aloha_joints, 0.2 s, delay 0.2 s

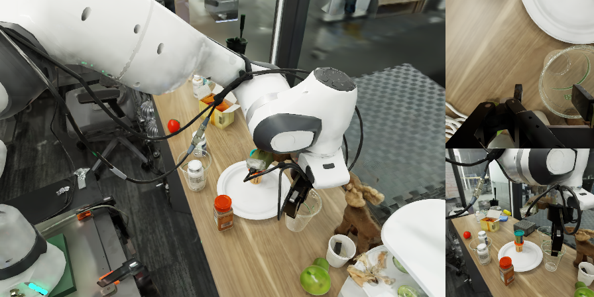R joints -21 23 2 -104 -2 127 43, 605 -218 138, -1 1 -100, 89 46 0, 54. Camera 251 -506 742, 34 62 -70, 88 -48 0
[-0.374, 0.407, 0.029, -1.816, -0.028, 2.224, 0.746, 0.64]

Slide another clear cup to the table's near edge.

[-0.368, 0.478, 0.024, -1.848, -0.040, 2.331, 0.757, 0.33]
